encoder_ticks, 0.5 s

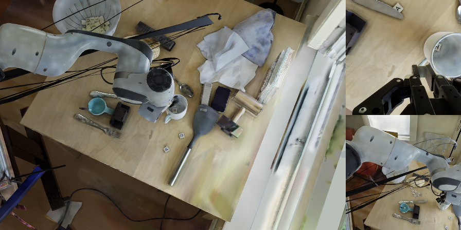R joints -1 48 -26 -78 26 120 67, 698 -228 140, 2 7 -100, 99 -14 1, 17. Camera 572 -611 1395, 12 26 -96, 92 -39 1
2039,2590,1755,1161,2347,3411,2806,17

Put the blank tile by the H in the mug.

2019,2705,1767,1356,2311,3348,2764,0
